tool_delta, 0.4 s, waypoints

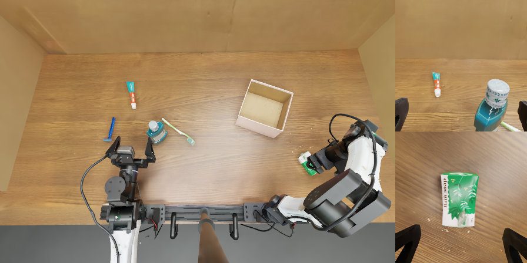R 458 809 160, -1 100 0, -86 -1 -51, 87. L -221 715 211, 3 8 100, 100 -2 -3, 100. Camera 908, 0 95 32, 100 0 0

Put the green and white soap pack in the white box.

R511505580499500503499
